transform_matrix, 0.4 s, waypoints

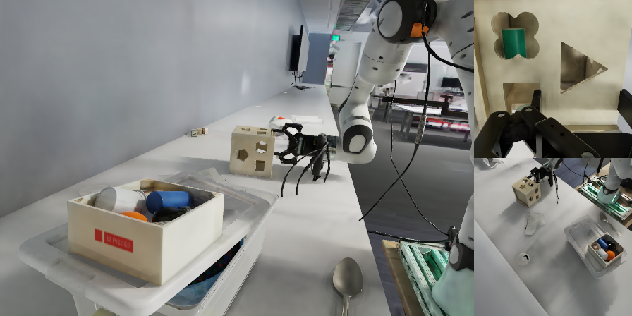R 499 -412 100, 99 14 0, 0 -1 100, 79. Camera 354 611 341, 24 -93 -29, -96 -27 7
matrix: -0.144 -0.001 0.990 0.499 0.990 -0.007 0.144 -0.412 0.007 1.000 0.002 0.100; gripper: 0.079

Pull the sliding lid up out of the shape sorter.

matrix: -0.146 -0.165 0.975 0.479 0.989 -0.031 0.143 -0.414 0.007 0.986 0.167 0.117; gripper: 0.039
